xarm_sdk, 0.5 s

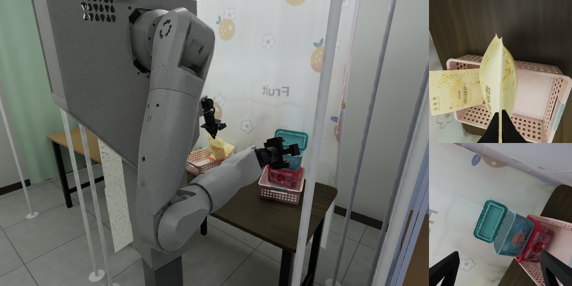R 492 -200 326, 99 8 -14, -9 -44 -89, 78. L 545 308 246, 27 0 -96, -96 -5 -27, 3. Base. Head 0 62. Camera -377 -756 723, 62 71 -34, 75 -66 0
right.set_servo_cartesian([491.8, -200.2, 325.8, -99.0, -25.2, -81.3])
right.set_gripper_position(739)
left.set_servo_cartesian([545.2, 308.1, 245.9, -164.3, -0.7, -87.4])
left.set_gripper_position(30)
base.move(0.0, 0.0, 0.0)
head.move(0.0, 61.8)

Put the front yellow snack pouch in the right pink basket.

right.set_servo_cartesian([491.7, -200.2, 325.8, -99.1, -25.1, -81.3])
right.set_gripper_position(736)
left.set_servo_cartesian([557.3, 189.9, 252.3, -165.4, -0.3, -86.2])
left.set_gripper_position(0)
